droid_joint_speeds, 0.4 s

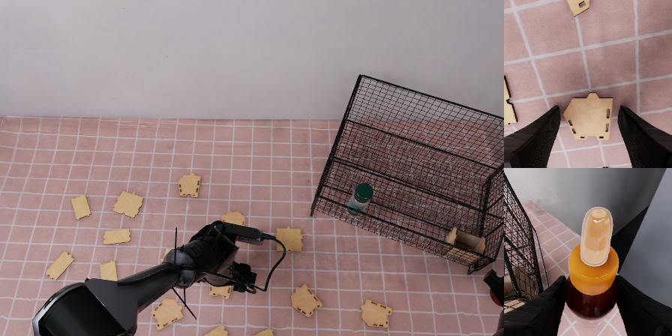R joints -46 69 -13 -1 -18 2, 216 -501 116, 60 -57 -57, -70 -71 -3, 49. L joints -43 110 -63 -2 45 -30, 251 66 13, 1 0 -100, -22 -98 -1, 62. Camera 18 8 939, 47 0 -88, 0 -100 1

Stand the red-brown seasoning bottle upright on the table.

[0.00, 0.31, 0.13, -0.01, -0.44, 0.02, 0.57, 0.00, 0.00, 0.00, 0.00, 0.00, 0.00, 0.39]
